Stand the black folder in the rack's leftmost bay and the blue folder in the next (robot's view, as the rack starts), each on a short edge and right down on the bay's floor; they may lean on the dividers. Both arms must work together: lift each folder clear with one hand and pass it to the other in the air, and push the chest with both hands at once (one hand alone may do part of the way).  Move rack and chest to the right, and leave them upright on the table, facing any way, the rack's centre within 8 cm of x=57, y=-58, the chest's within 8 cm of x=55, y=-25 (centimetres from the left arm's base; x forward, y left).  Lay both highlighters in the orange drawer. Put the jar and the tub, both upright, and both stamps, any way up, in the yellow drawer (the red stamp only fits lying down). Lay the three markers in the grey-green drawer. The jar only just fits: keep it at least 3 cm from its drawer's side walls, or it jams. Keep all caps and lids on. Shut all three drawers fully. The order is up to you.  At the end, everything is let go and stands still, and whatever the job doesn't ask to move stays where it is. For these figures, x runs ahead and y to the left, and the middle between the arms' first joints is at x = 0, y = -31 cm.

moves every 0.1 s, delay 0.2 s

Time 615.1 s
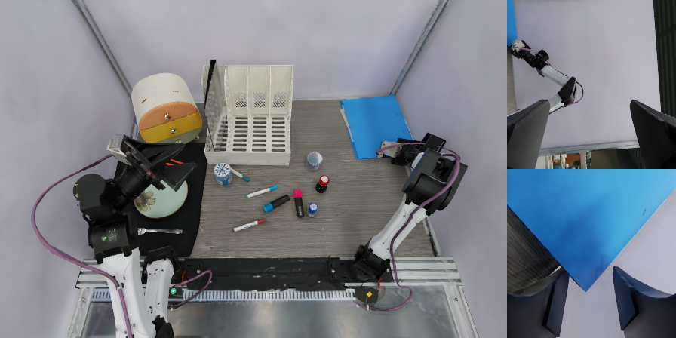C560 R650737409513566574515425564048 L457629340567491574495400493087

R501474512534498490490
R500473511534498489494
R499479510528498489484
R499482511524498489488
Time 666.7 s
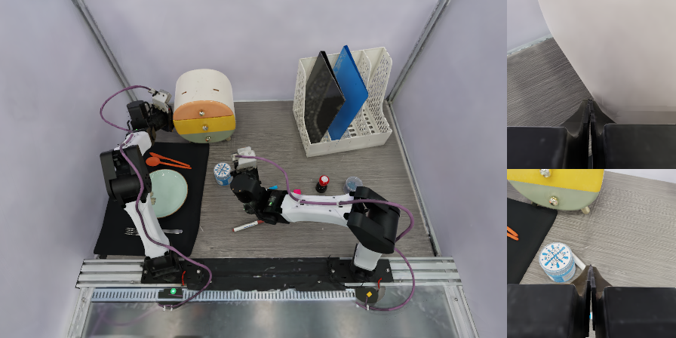C560 R483695371475522594597498526000 L418714440543536583589498454000

L509508497497496500500
L494511498496494500500
L487513499496493501500
L487513499496493501500
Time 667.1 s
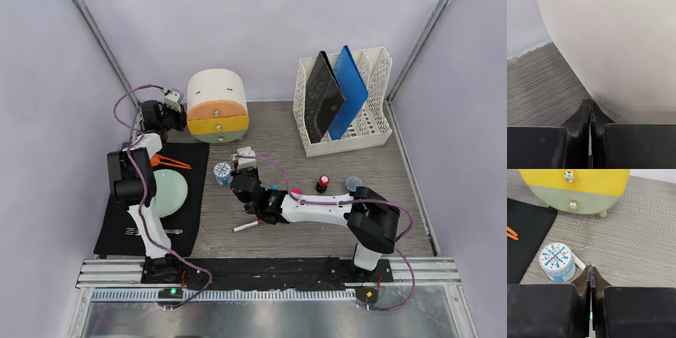C560 R483695371475522594597498526000 L429712439545534583588499452000

L487513499496493501500
L487513499496494501500
L488511499497495501500
L490509499498496501500
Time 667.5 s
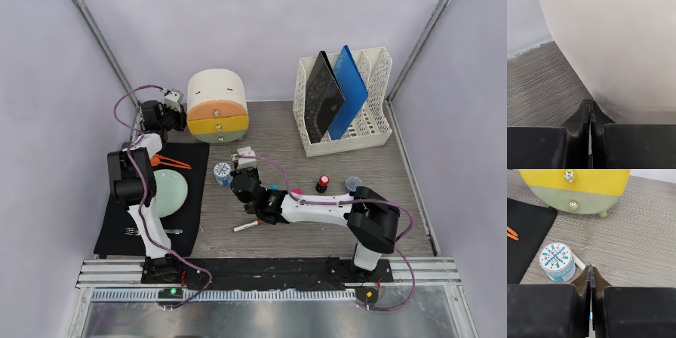C560 R483695371475522594597498526000 L428712439544535583589498454000

L493508499498497501500
L496505499
L497502500
L498502500
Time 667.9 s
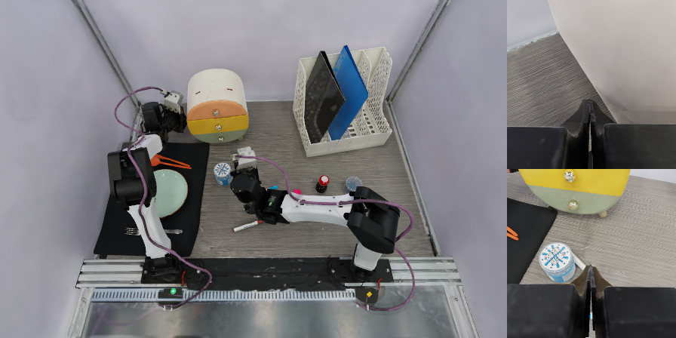C560 R483695371475522594597498526000 L427714438541537584590498457000

L499502500
hold
hold
hold
hold
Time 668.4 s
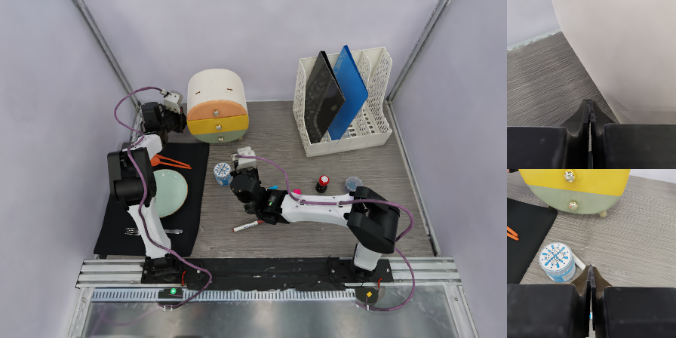C560 R483695371475522594597498526000 L426714438540537584591499458000

hold
L491504497490501485500
L482507494481500470500
L474501503477498459500
L474498511475496454500
L490494518476498452500
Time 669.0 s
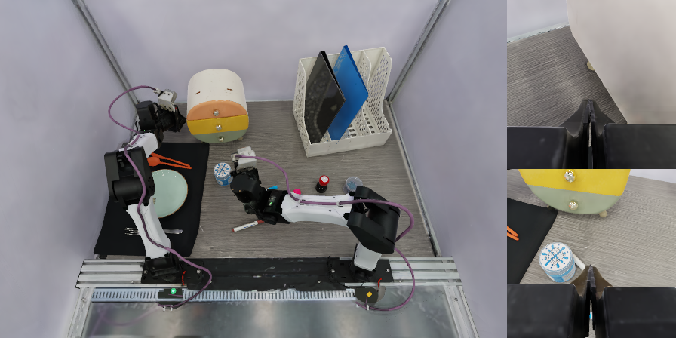C560 R483695371475522594597498526000 L421713438543537582590485460000

L504490521478499452500
L515485523480501452500
L516482524481501452500
L514488529479497452500
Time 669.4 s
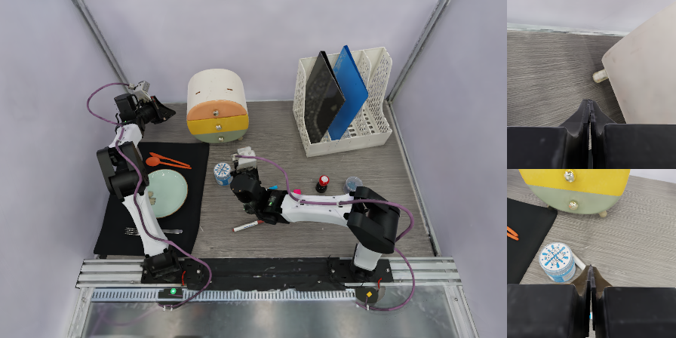C560 R483695371475522594597498526000 L412710446551532580578443473000

L512496533476492453500
L522507538474492456500
L533515542473494459500
L543501542487498472500
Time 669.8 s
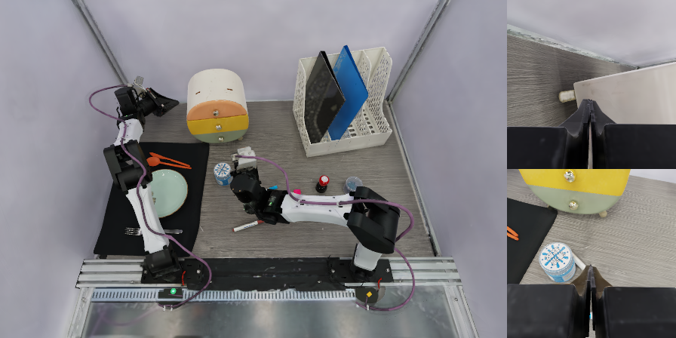C560 R483695371475522594597498526000 L414707456557523579548413491000

L550488539500500483500
L542481526506498491500
L528476518510495496500
L514486499507491498500
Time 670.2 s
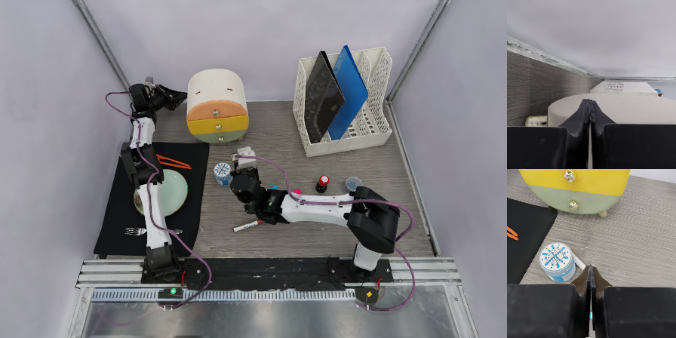C560 R483695371475522594597498526000 L425709469561516578523403502000

L511493483504488500500
L512490468501489500500
L518475464504494502500
L520465477508499502500
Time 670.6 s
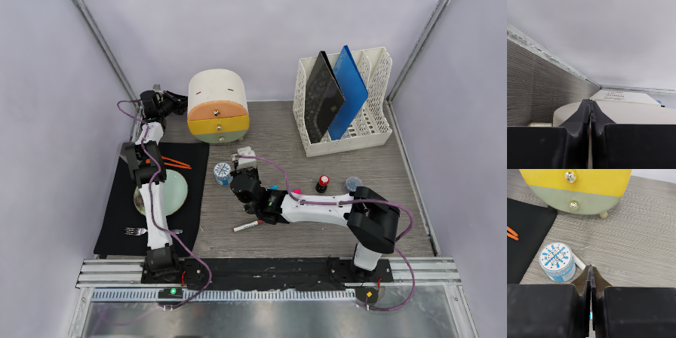C560 R483695371475522594597498526000 L428717466553520582519402511000

L521466489509502502500
L520468498510504501500
L520471499509505501500
L520471499508505501500
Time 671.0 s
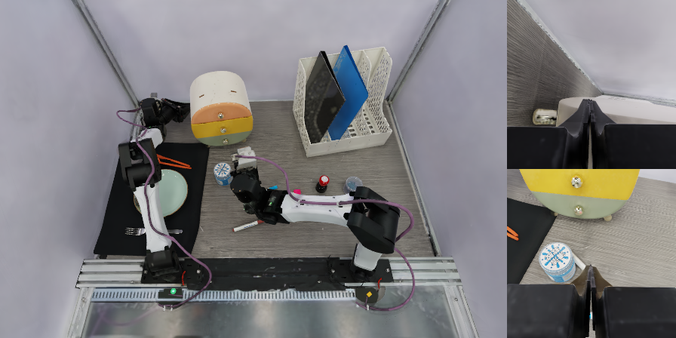C560 R483695371475522594597498526000 L427717459547522585520403514000

L520472499508505501500
L519473498508505501500
L516475498507505501500
L510481498505504500500
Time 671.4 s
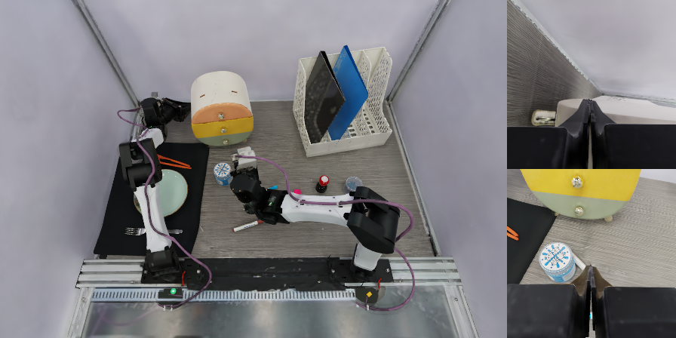C560 R483695371475522594597498526000 L429715460547521586520403512000

L503493498
L498505499
L496510499
L496510500
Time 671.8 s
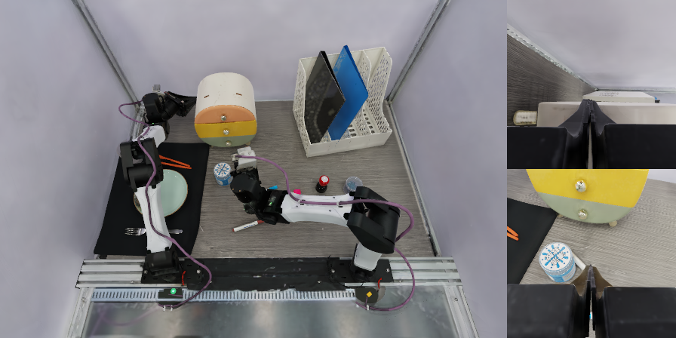C560 R483695371475522594597498526000 L434707459550514585521402504000

L496510500
L496510500
L496510500
L496510501
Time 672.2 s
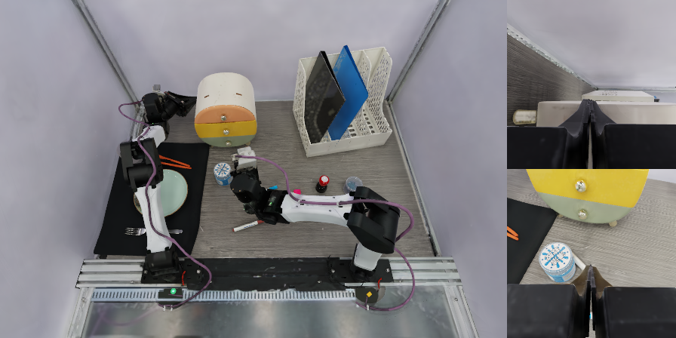C560 R483695371475522594597498526000 L434707459551514585521402503000

L496510501
L496509501
L510517502494508499500
L524525504490517499500
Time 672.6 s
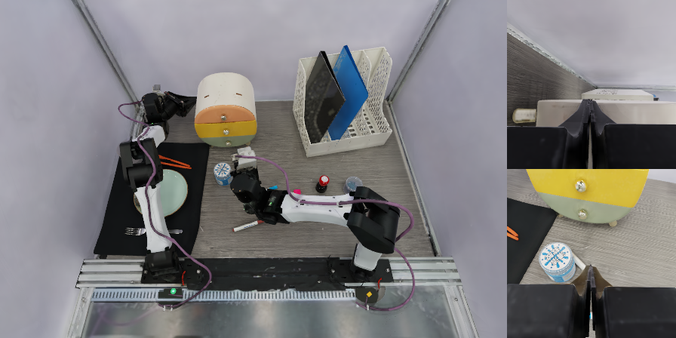C560 R483695371475522594597498526000 L434707459552514584521402504000

L525511515497518500500
L524497522505515502500
L519491519507507502500
L513486515508500501500
